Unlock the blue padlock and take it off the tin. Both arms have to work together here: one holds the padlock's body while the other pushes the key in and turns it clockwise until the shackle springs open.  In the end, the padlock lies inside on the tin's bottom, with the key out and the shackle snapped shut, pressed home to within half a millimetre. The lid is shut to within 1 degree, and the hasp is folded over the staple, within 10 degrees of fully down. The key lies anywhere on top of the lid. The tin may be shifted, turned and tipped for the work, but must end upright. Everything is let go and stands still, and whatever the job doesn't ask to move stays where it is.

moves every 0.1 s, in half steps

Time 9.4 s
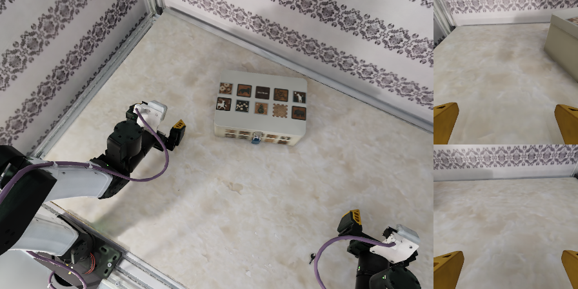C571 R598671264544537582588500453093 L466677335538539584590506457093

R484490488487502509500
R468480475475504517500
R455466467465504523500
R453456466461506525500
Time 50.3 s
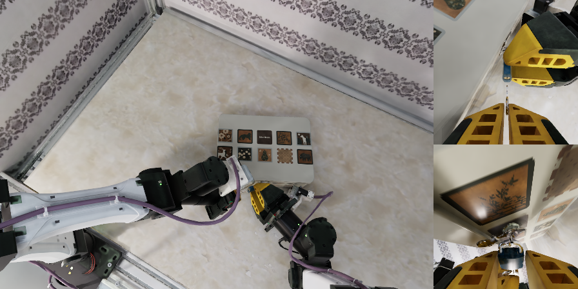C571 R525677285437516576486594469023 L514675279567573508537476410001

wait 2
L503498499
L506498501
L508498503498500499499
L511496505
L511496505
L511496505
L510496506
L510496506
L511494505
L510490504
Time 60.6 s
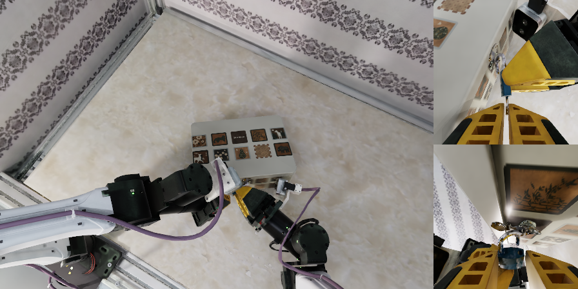C571 R513665281425506566501600492023 L507664276568572514540479411001

R586614532480552441500 L463488453490508505499
R591616536476554447500 L468490457489510503499
R595614533471554456500 L471486456490510501499
R598612533467554465500 L476482455489510498499
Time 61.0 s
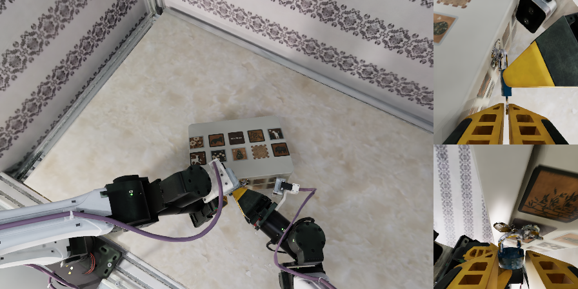C571 R512666281426509567513599500023 L506665276566574514542480411001

R599612534465556469500 L476480455489510498499
R599610534463556472500 L476480455489512498499
R599610534462556474500 L478478456492512497499
R599610534461556476500 L478478456492512497499
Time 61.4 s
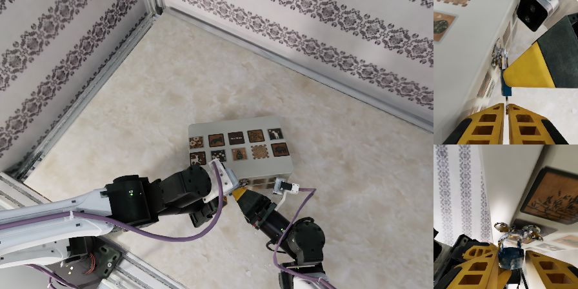C571 R512666281426510567514599502023 L505666276566574514542480412001

R599610534461556476500 L478478456492512497499
R599610534461556476500 L478478456492512497499
R599610534460556477500 L478478456492512497499
R599610534460556477500 L478478456492512497499
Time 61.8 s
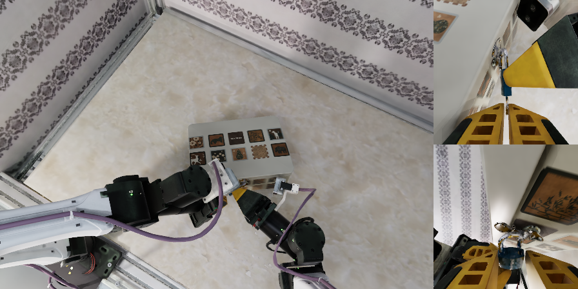C571 R512666282426510567515599502023 L505666276566574514542480412001

R599610534460556477500 L478478456492512497499
R599610534460556477500 L478478456492512497499
R500500500500500500500 L500500500500500500499
hold
R503506502
R508506505 L498498496
R508506505 L498496496
R508506505 L498496496
R509514501494506499500 L500506493497500501499
R509524496489506498500 L500514488495500504499
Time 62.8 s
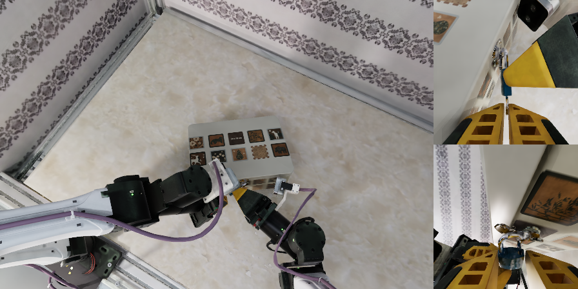C571 R512666281426510567515599501023 L506666276566574514542480412001

R511532490484508499500 L501522484494498506499
R512540489479510499500 L502530482491498506499
R512542489478510498500 L502530482491498506499
R511540490478510498500 L501530484494498506499
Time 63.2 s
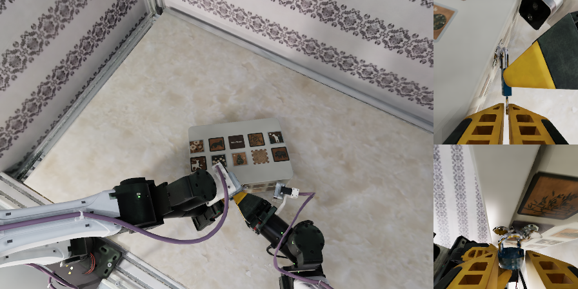C571 R513670279427514567515599495023 L506670274563577512543478413001

R510532495480510497500 L500520488495498504499
R510530495482510498500 L500520488496498502499
R510530495482510498500 L500518488496496502499
R510530495483512497500 L500518488
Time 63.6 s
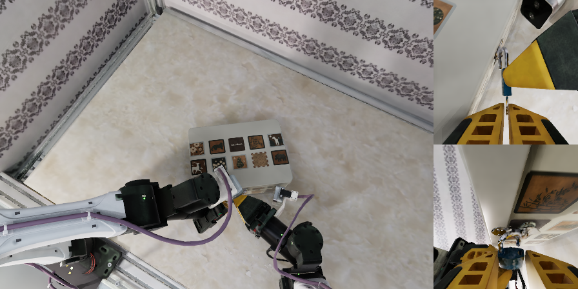C571 R513673278427518567514598489023 L506672272561578510544477413001

R510530495483512497500 L501518491496496502499
R512530496483512497500 L501518491
R512528496483512497500 L501518491497498501499
R512528496483512497500 L500516493497496501499
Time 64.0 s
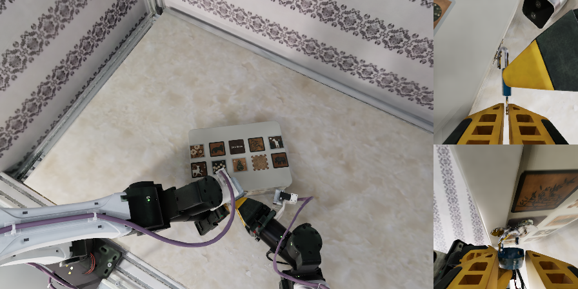C571 R513675276428520567514598485023 L507674271560580509545476414001

R511524497486510496500 L499512494
R510520499489510495500 L498510496
R509518501489510495500 L498506496
R509516501490510496500 L499506497
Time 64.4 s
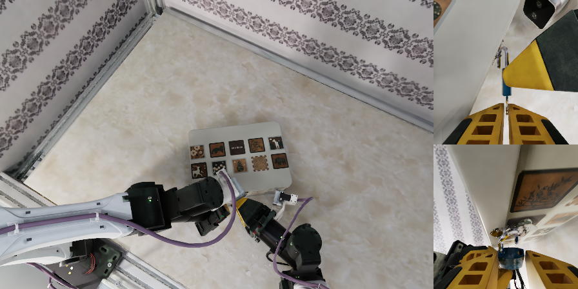C571 R513676276428521566514598484023 L507675271559580509546476414001

R509516501490510496500 L499506497
R509516501490510496500 L499506497
R509514501490508496500 L499504497
R509512501492508497500
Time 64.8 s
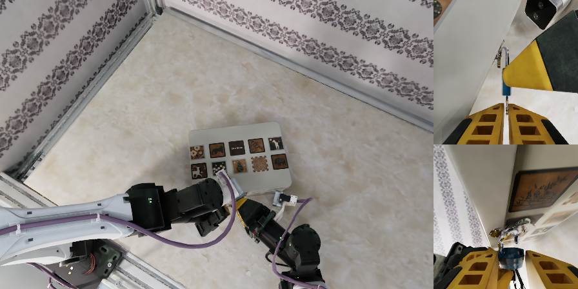C571 R513677276430523567514597482023 L507675271560580509546476415001

R509512501494506499500
R507512500494504499500 L497502498
R504510500
R504510500
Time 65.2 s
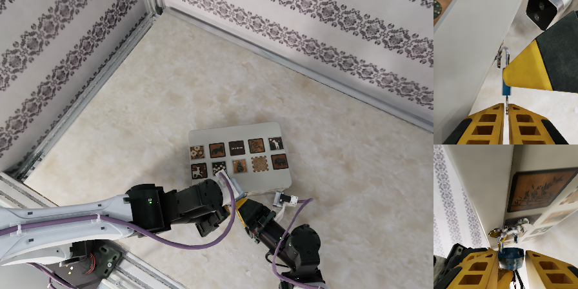C571 R513677276430524568515597481023 L507676271560579510546475415001

R504510500
R506508501
R504508500
R504508500
R504508500
R504508500
R504508500
R504508500
R504508500
R503506499
R503506499
R503506499
R503506499
R502506501
R502506501
R502506501
R503506499
R502506501
R502506501
R502504501
R502504501
R502504501
hold
L498496499
L496496495
L494494494
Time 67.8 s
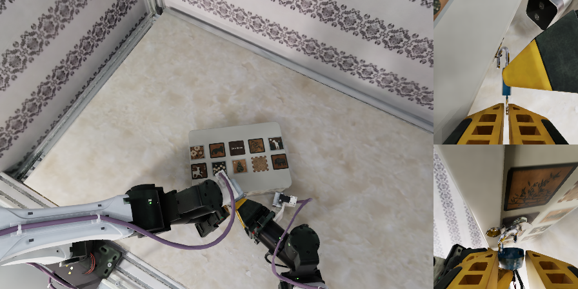C571 R513677276430525567515597480023 L507676270560580510546476415001

L494494491
L489494491
R503502502 L487494490
R506502501 L487494490
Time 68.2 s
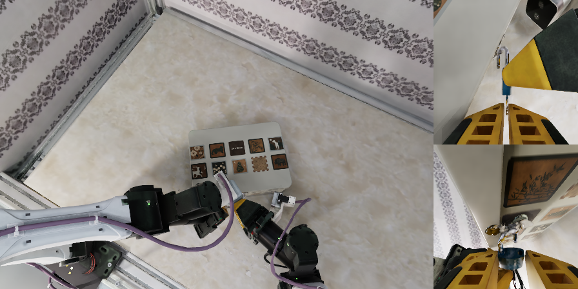C571 R512677275430525567515597480023 L506676270559580510547476415001

R508502503 L487494490
R510502504 L486494489
R511502505 L486494489
R513502506 L487494490
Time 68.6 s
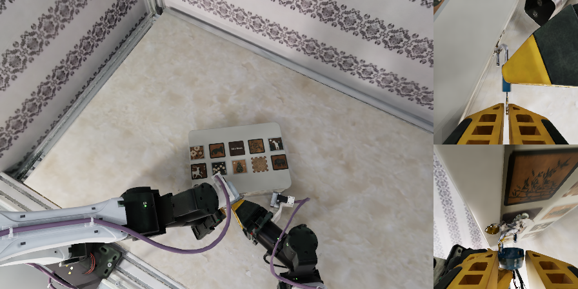C571 R512677275430525567515597480023 L504675269559580510546476414001

R513502506 L491494492
hold
R493496496 L496514500
R487490494505492503500 L494518501497498505499
